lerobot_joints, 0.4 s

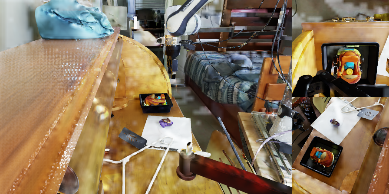R joints -15 13 -13 -122 4 136 -49, 501 -264 182, -1 0 -100, -33 95 1, 82. Camera 375 808 512, 22 -89 -39, -97 -24 0
{"j1.pos": -15.1, "j2.pos": 13.4, "j3.pos": -12.9, "j4.pos": -122.4, "j5.pos": 4.4, "j6.pos": 135.5, "j7.pos": -48.9, "grip.pos": 100}

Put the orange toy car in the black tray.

{"done": true}
